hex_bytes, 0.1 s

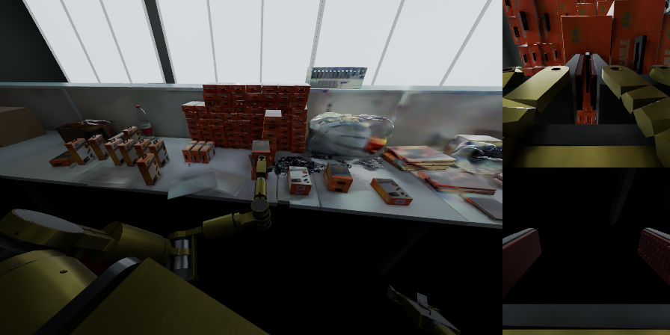R 629 809 268, 33 67 66, 90 0 -45, 83. L 54 420 738, 7 0 100, 0 100 0, 5. Base. Head 25 33. Camera 587, 0 55 84, 100 1 0

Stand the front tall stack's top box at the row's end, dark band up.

8008008008008008000007F980180B800800800FF9800800800800800
